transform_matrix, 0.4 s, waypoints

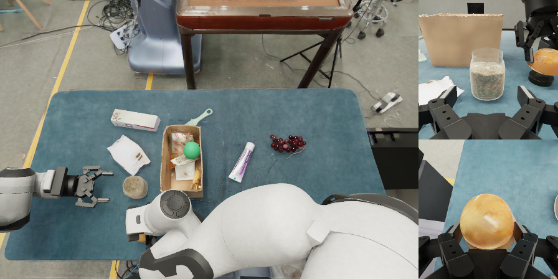R 254 190 66, -15 40 -90, 98 21 -7, 70. L 392 345 70, 7 -96 -26, -100 -7 1, 85. Camera 236 -25 889, 40 2 -92, 4 -100 0
right matrix: -0.160 0.975 -0.154 0.254 0.890 0.210 0.404 0.190 0.426 -0.072 -0.902 0.066; gripper: 0.070
left matrix: 0.027 -0.997 0.066 0.392 -0.259 -0.070 -0.963 0.345 0.965 0.009 -0.260 0.070; gripper: 0.085

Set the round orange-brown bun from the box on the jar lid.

right matrix: -0.152 0.977 -0.151 0.255 0.891 0.201 0.407 0.191 0.428 -0.072 -0.901 0.051; gripper: 0.030
left matrix: 0.028 -0.998 0.056 0.392 -0.261 -0.062 -0.963 0.346 0.965 0.012 -0.263 0.070
